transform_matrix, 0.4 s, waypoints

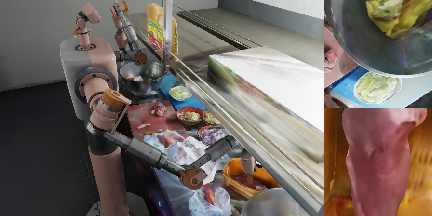R 603 -523 71, 19 -22 -96, -75 -66 0, 73. L 305 453 361, 28 2 -96, 62 76 19, 78. Camera -67 -1056 962, 31 77 -56, 93 -37 0
right matrix: 0.632 -0.751 0.192 0.603 -0.717 -0.660 -0.223 -0.523 0.294 0.003 -0.956 0.071; gripper: 0.073
left matrix: -0.730 0.624 0.280 0.305 0.653 0.757 0.016 0.453 -0.202 0.195 -0.960 0.361; gripper: 0.078

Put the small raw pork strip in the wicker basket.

right matrix: 0.736 -0.536 0.413 0.607 -0.476 -0.844 -0.248 -0.450 0.482 -0.014 -0.876 0.125; gripper: 0.066
